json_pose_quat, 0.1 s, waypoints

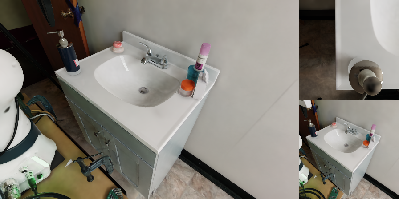R 304 232 233, -1 -1 -100, -4 -100 1, 0. Camera 35 -402 453, 58 38 -72, 60 -80 5
{"arm": {"position": [0.304, 0.232, 0.233], "rotation": [0.006, 1.000, -0.020, -0.005], "gripper": 0.000}}

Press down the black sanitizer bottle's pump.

{"arm": {"position": [0.323, 0.236, 0.203], "rotation": [0.001, 1.000, -0.018, -0.002]}}
